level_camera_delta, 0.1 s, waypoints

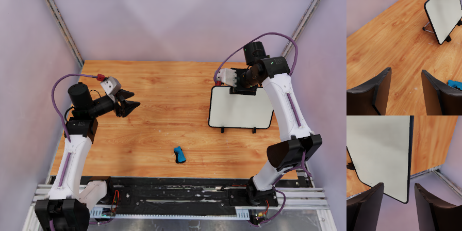R 288 684 547, -14 89 44, 2 -44 90, 46. L -145 656 464, 82 12 56, 57 0 -82, 44. Camera 956, 0 86 51, 100 0 0

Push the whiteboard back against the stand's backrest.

done
